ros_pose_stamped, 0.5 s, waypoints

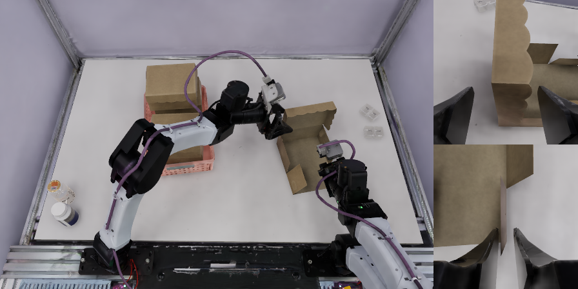R 239 -315 54, 81 -4 -59, 20 -92 34, 17. L 376 -166 153, 20 -96 -19, -98 -21 5, 67. Camera -175 11 956, 50 2 -87, 1 -100 -2
right_pose: {position: {x: 0.2392, y: -0.3146, z: 0.0540}, orientation: {x: 0.875, y: 0.168, z: 0.440, w: 0.109}}
right_gripper: {position: 0.0174}
left_pose: {position: {x: 0.3757, y: -0.1662, z: 0.1535}, orientation: {x: 0.609, y: -0.473, z: 0.483, w: 0.415}}
left_gripper: {position: 0.0671}

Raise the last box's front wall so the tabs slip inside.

right_pose: {position: {x: 0.2392, y: -0.3145, z: 0.0541}, orientation: {x: 0.875, y: 0.168, z: 0.440, w: 0.109}}
right_gripper: {position: 0.0159}
left_pose: {position: {x: 0.3737, y: -0.1671, z: 0.1529}, orientation: {x: 0.608, y: -0.475, z: 0.481, w: 0.417}}
left_gripper: {position: 0.0639}
